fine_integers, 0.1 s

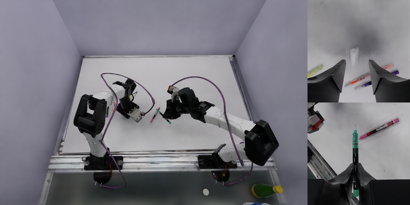R 225 -25 124, 31 71 -64, 56 -68 -48, 9. L 300 209 28, -9 -6 -99, -77 64 4, 44. Camera -167 45 951, 49 -1 -87, -1 -100 0
22480,-2454,12354,-22879,-5703,-6731,882,29981,20865,2848,12888,-27461,169,4406

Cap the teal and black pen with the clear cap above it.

22504,-2435,12378,-22872,-5704,-6740,0,30629,20755,1816,13082,-27607,486,4468
